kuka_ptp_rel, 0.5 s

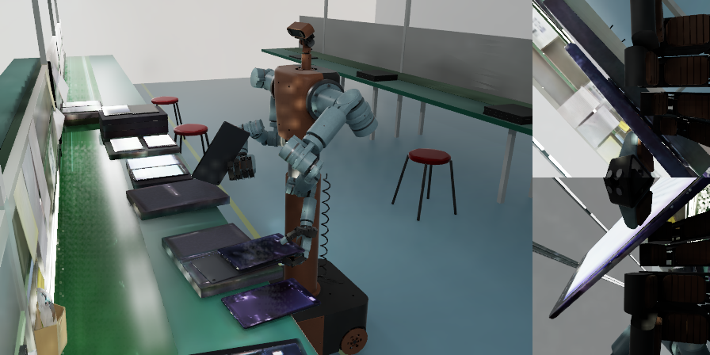R joints 100 -105 40 98 18 -58 -12, 347 22 213, 47 42 78, 10 -90 42, 7, tips -72 -81 100, -70 -102 106, -42 -97 92, -14 -82 62, 5 -92 52. L joints -143 -74 36 92 -26 -98 -94, 334 474 42, 92 -22 31, 37 28 -89, 9, tips -72 86 97, -73 117 109, -41 101 92, -12 83 63, 8 92 53. Torso joints 137. Base. Camera 974 1878 858, -37 -86 -34, -92 39 0

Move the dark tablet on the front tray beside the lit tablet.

R: GRIP(0.0)
L: PTP_REL {A1 0.14, A2 -0.09, A3 0.00, A4 -0.54, A5 0.14, A6 0.19, A7 -0.03}
L: GRIP(44.8)
L: SET_thumb({thumb_x -1.0, thumb_y -2.7, thumb_z 3.2})
L: SET_middle({middle_x -4.8, middle_y 15.1, middle_z 11.0})
